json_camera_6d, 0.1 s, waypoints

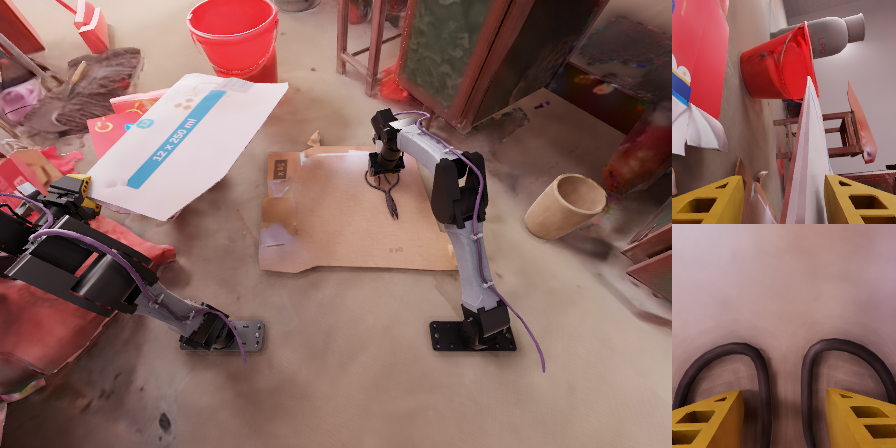R 152 -173 963, -4 26 97, 99 -12 8, 38. L -573 -90 668, 15 -81 57, 20 -54 -82, 37. Camera 770, -1 -51 -86
{"right": {"position": [0.152, -0.173, 0.963], "rotation": [-0.140, -0.959, 0.248, 0.989, -0.125, 0.077], "gripper": 0.038}, "left": {"position": [-0.573, -0.090, 0.668], "rotation": [-0.968, -0.236, -0.082, 0.201, -0.540, -0.817], "gripper": 0.037}}

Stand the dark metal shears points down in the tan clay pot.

{"right": {"position": [0.151, -0.172, 0.963], "rotation": [-0.141, -0.955, 0.263, 0.989, -0.125, 0.077], "gripper": 0.000}, "left": {"position": [-0.573, -0.090, 0.669], "rotation": [-0.968, -0.237, -0.078, 0.199, -0.542, -0.816], "gripper": 0.000}}
